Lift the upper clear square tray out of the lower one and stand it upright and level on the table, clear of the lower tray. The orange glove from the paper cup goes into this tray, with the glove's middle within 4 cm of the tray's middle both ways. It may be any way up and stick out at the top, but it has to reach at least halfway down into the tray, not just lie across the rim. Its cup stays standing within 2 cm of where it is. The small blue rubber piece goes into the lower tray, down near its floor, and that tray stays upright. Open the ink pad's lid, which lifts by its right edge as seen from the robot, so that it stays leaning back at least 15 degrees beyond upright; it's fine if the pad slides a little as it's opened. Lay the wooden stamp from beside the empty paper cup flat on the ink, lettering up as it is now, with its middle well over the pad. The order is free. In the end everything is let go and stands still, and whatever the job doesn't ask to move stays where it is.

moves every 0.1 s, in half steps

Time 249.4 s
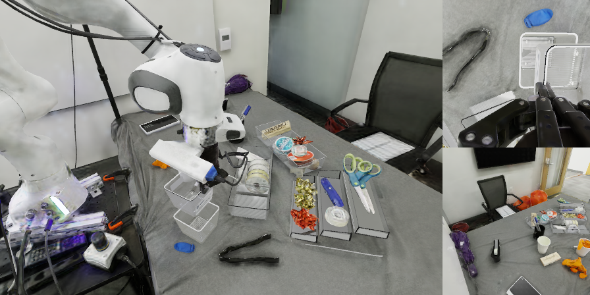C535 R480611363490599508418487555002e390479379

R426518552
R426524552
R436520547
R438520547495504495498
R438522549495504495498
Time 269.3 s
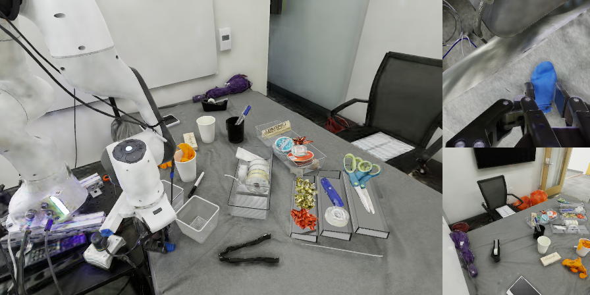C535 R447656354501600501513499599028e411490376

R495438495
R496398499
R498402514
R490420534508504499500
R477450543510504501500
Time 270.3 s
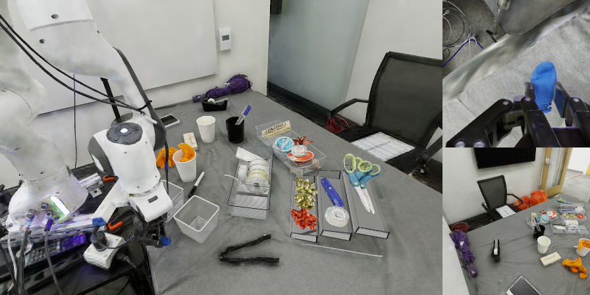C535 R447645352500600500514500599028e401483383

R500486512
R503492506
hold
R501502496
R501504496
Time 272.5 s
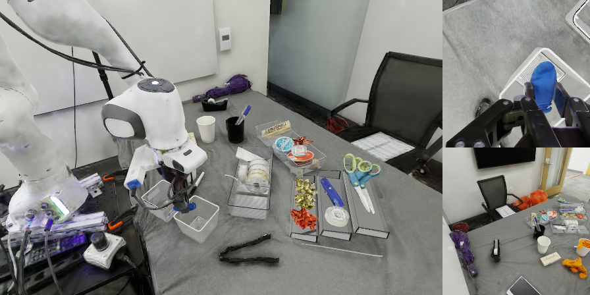C535 R466627366502600501490499599028e390478385

R564570528501478504500
R548594514501484504500
R537606503500490502500
R527612492500492498500
R521592489499494496500
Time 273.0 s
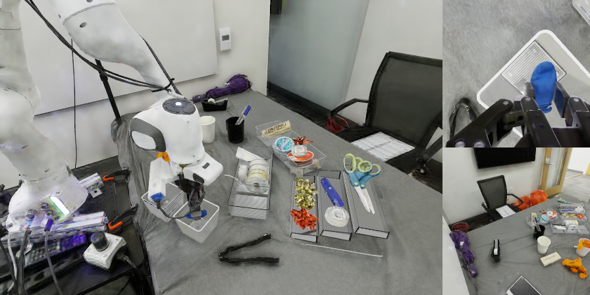C535 R471642369498600501482499598028e406486391

R519570491
R520544495
R520524499
R520512501501498494506
R518506502501498494506
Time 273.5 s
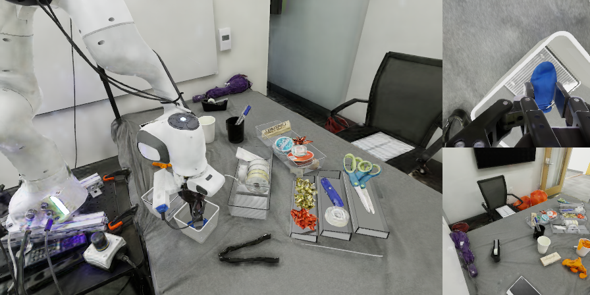C535 R471649368498600500481499598031e413491392

R516504500501500494505
R514504500
R514504500
R512504500
R508504499
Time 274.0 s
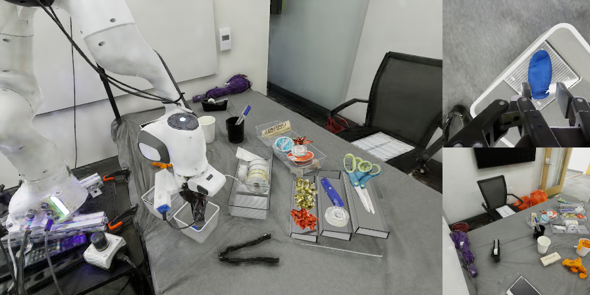C535 R473650368500600501482499598034e413492392

R504502499
hold
hold
R492480501
R482460504
R482430504
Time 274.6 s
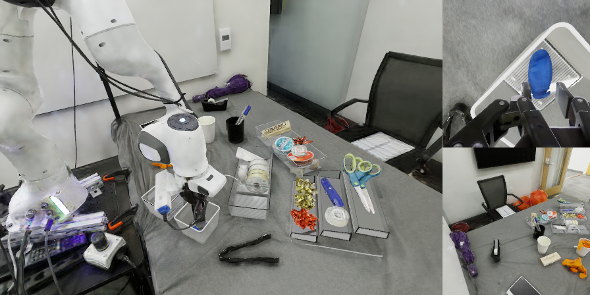C535 R474649368501600500481500598034e412491392

R480402505
R475384511503500504518
R468376518504502503518
R464406521507502505515
R460438521507504505507
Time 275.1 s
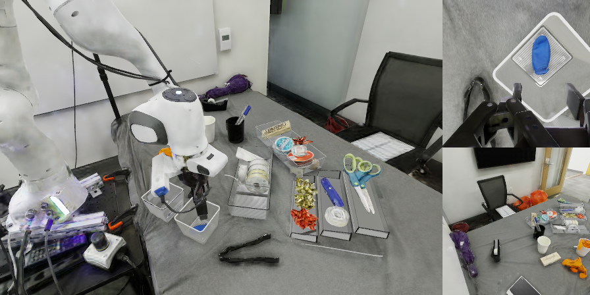C535 R476633367503600499479501598052e401483391

R458470520505504505500
R462486515503504508500
R463492513501504508500
R469492512501502506500
R475490511
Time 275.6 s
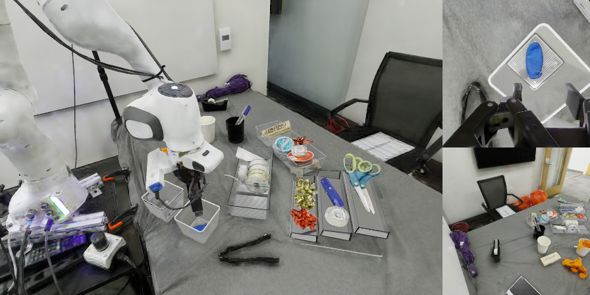C535 R472631368501600500480500598052e397481389

R483490508
R491492505
R496494501
hold
hold
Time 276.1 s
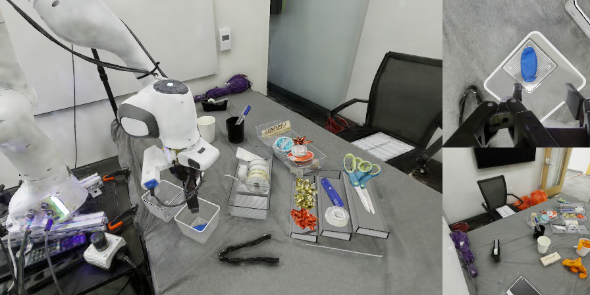C535 R470629369501600501481499598052e394480388

R504504497
R504504497
R504504499
R504504499
R504504497
R504504497
R504504497
R504504501e506502503
R505502507500504502500e505502505
R507500519500508502500e503502506
R506498533500512502500e501500508
R508496547500516502500e497498508
R508492561500520502500e493498509
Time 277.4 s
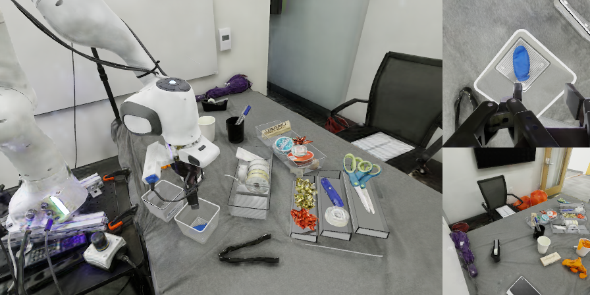C535 R471630373500600501487499599052e394480389

R507488572502524502500e489496508
R505484580502528502500e483494506
R501478587504532501500e476492505
R498474593504534501500e472488502
R495470598504536501500e468488500
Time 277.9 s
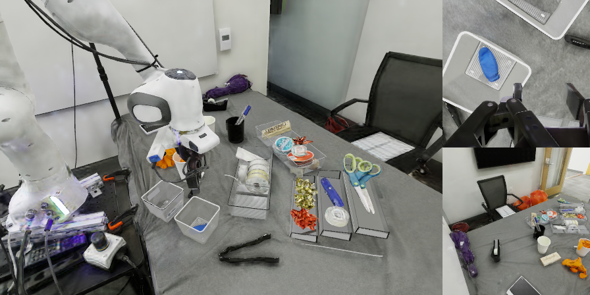C535 R472629389499600502505498600052e393479392

R491468600502538502500e466488500
R485466601502540502500e464486499
R481466603502540502500e464486499
R477466602502542502500e463488497
R473466598500542500500e463488497
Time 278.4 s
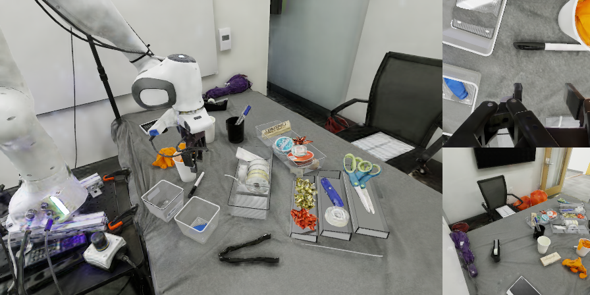C535 R470624408499600502530498595052e388478394

R468466595500542500500e463488495
R464468592500540500500e463488493
R459468586500538500500e463488493
R456470578500538500500e462488491
R455470573500536500500e464490489
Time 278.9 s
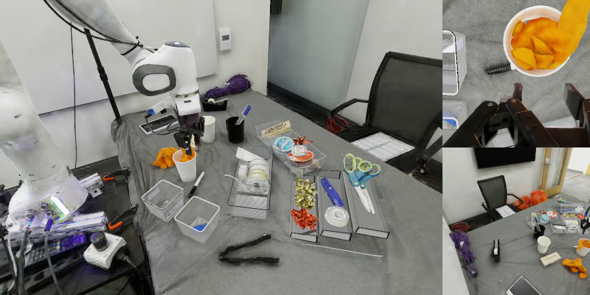C535 R466620426500600501553499585052e384477395

R456472564500534500500e464490489
R457472558500530500500e466490488
R460474550500528500500e470492488
R463476541500524500500e472492488
R468480530500520500500e474492487
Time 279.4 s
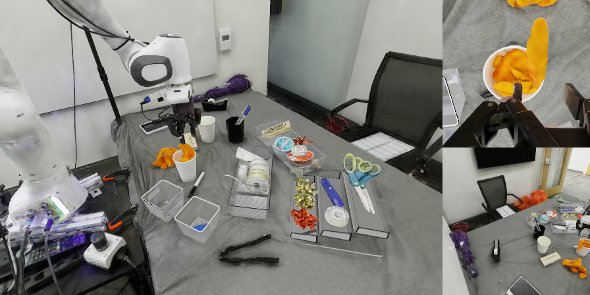C535 R461617437501600500566499575052e381476395

R471484522500516500500e476494487
R475486511500512500500e480494488
R480488505500506500500e482496488
R484490498
R487492496
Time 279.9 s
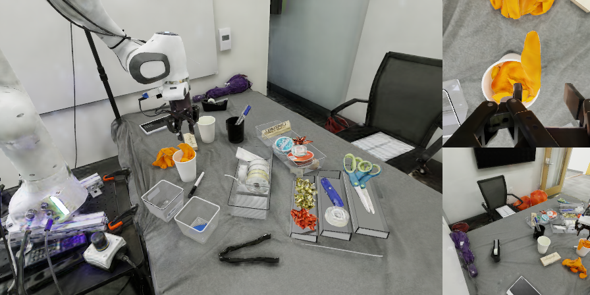C535 R459616440502600500571499570052e379476395

R489492493
R489492493
R491492493
R493494495
R496496497
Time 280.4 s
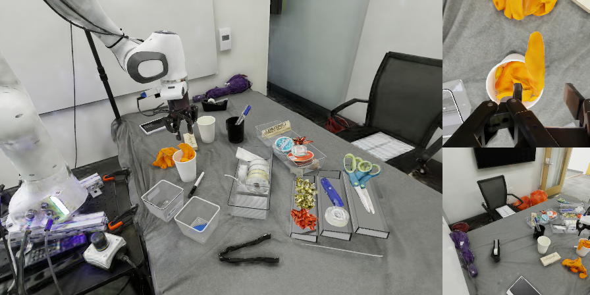C535 R458615440501600500571499570052e378475393

hold
hold
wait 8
R502522502
R502538502
R502540502
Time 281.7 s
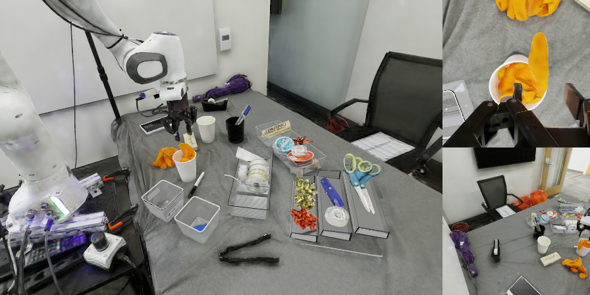C535 R457616439501600499571500570052e378475394

R505546505
R507546507
R509544509
R507538509
R507534509
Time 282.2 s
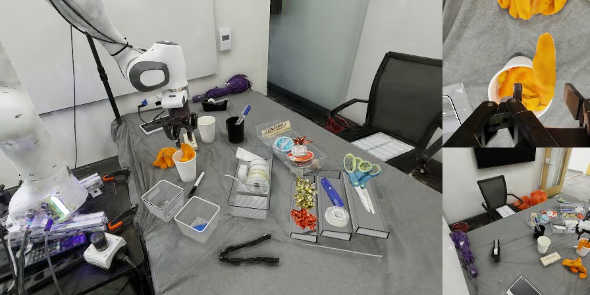C535 R457623438500600498571501570052e383477397

R508530511
R508528511
R508528511
R508528511
R507522509
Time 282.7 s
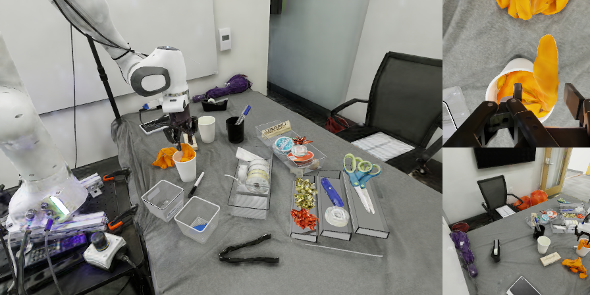C535 R456626438500600498572501570052e385478399

R507516509
R507512509506498499500
R509508509506498497500
R509508509506498497500
R507508507
